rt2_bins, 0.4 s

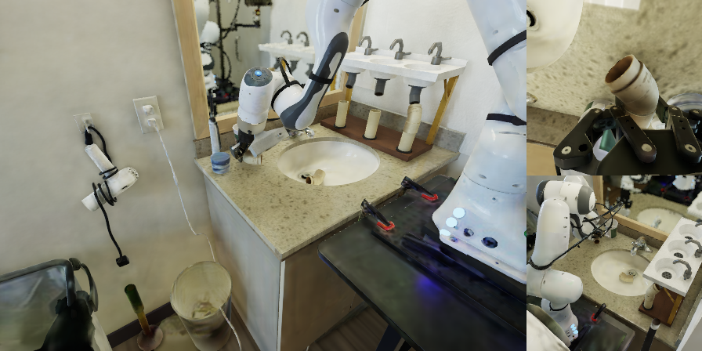R 587 301 40, 45 -7 -89, -18 97 -16, 49. Camera -159 633 489, 74 -40 -55, -48 -88 -1

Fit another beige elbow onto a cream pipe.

0 107 103 147 90 135 169 229
